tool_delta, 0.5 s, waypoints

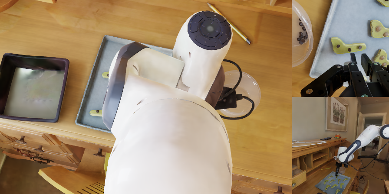R 88 795 350, -2 98 18, -99 1 -15, 12. Camera 843, 0 93 36, 100 0 0

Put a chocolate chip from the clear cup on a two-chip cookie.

R530395449503520539553
